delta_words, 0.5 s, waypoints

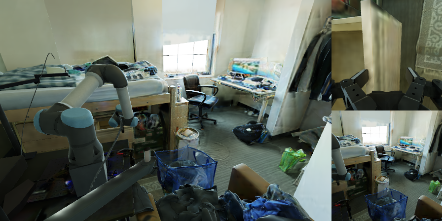R -419 740 1294, -14 91 38, 31 41 -86, 68. Camera 1434, 0 39 92, 100 0 0

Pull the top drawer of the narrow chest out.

R right 2 up 3 near 2 tipaway 0 close 1
